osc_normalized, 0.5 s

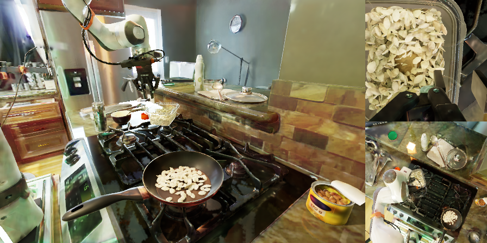R 524 275 187, 7 -7 -100, -70 71 -10, 31. Camera 197 -540 373, 50 79 -35, 84 -54 -1

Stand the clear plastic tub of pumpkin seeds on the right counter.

[0.034, 0.012, -0.231, -0.018, -0.010, -0.006, 0.28]
